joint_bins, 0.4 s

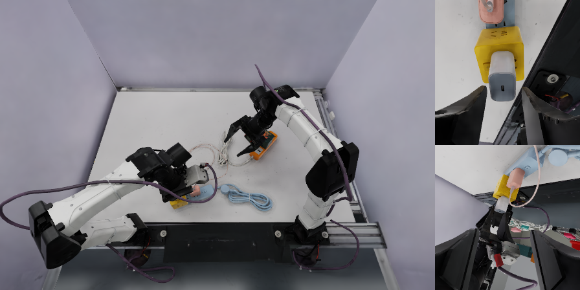R joints 25 106 103 -81 -32 69, 267 -51 216, -14 52 -84, -69 -66 -30, 58. L joints -47 68 59 -70 7 25, 125 167 134, 4 -21 -98, -96 -29 2, 43. Camera -112 12 853, 52 0 -86, -1 -100 0

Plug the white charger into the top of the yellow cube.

128 128 128 128 128 128 164 217 112 146 107 137 170 123
